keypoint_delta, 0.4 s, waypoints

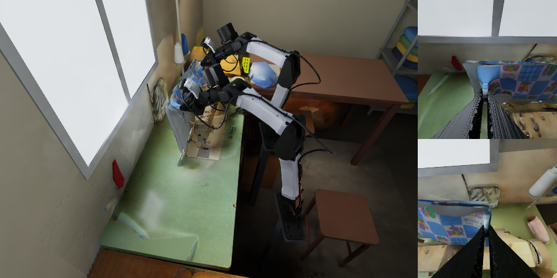R -30 624 1103, -80 58 15, 21 5 98, 9. L -103 608 741, -84 52 17, 20 -1 98, 8. Camera 964, 0 73 68, 100 0 0

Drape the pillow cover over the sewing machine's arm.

R520486552492484505487482488 L526495554493492485497492502
